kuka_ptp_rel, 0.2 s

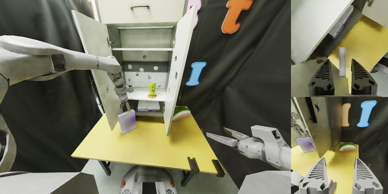R joints -124 -5 61 -150 28 -41 49, 194 -400 343, 84 22 -49, 25 -97 1, 119. L joints -38 37 116 -85 -74 63 -22, 484 193 311, 24 -5 -97, -81 -56 -16, 88. Base. Camera -115 24 765, 86 0 -51, 0 -100 0

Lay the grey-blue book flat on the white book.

R: GRIP(118.9)
L: PTP_REL {A1 0.07, A2 1.20, A3 -0.03, A4 -0.77, A5 -0.50, A6 -0.03, A7 0.67}
L: GRIP(89.8)
